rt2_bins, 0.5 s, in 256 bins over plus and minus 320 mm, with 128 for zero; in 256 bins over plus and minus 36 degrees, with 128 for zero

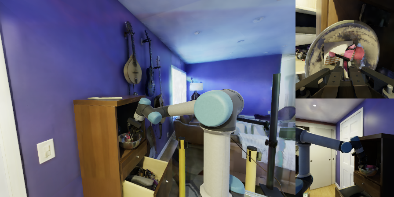R 593 -90 319, 45 -1 -89, 88 14 45, 7. Camera 95 615 677, 44 -89 -10, -90 -44 -5

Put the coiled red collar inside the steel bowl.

0 129 128 122 128 128 128 255
